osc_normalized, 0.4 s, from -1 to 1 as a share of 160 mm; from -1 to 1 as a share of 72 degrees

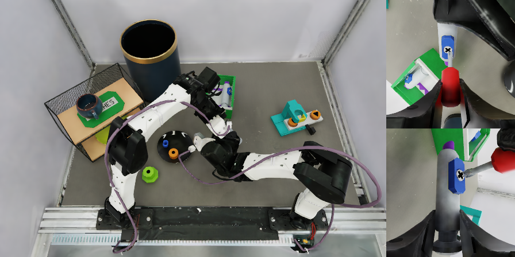R 287 -82 100, 90 0 -43, 42 -21 88, 32. L 332 -20 160, -6 -50 -86, -56 74 -38, 22. Camera -157 31 965, 48 3 -87, 1 -100 -3

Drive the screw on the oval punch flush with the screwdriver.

[0.001, -0.001, 0.012, 0.005, -0.001, 0.000, 1.00, -0.002, -0.001, 0.000, 0.000, 0.000, 0.000, 1.00]
